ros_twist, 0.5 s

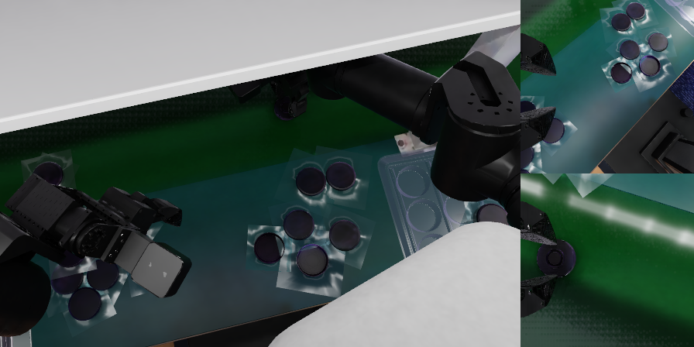R 566 -89 26, 2 0 -100, 94 35 2, 39. L 301 181 209, 0 -26 -97, -70 69 -19, 40. Camera 158 66 888, 29 -7 -95, -23 -97 0

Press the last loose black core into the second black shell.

right_twist: {linear: {x: -0.001, y: 0.003, z: -0.002}, angular: {x: 0.00, y: 0.00, z: 0.00}}
right_gripper: {position: 0.039}
left_twist: {linear: {x: 0.000, y: 0.000, z: 0.000}, angular: {x: 0.00, y: 0.00, z: 0.00}}
left_gripper: {position: 0.039}
